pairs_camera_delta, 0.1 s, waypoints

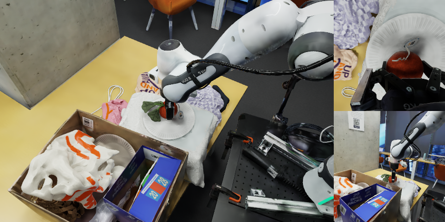R 10 1 1065, 0 63 78, 4 78 -63, 85. Camera 1010, 0 -63 -78

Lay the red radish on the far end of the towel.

position x=+0 y=+1 z=+2 rotation rx=+0.1 ry=-0.1 rz=+0.0 grip=-50
